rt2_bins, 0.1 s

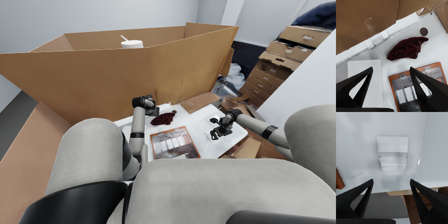R 414 -305 59, 1 0 -100, 37 -93 1, 89. L 538 191 179, 48 1 -87, 0 -100 -1, 89. Base. Camera 65 60 693, 69 1 -72, 0 -100 -1

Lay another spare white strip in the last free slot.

0 129 128 124 128 128 128 1 128 128 128 128 128 128 3 128 128 128
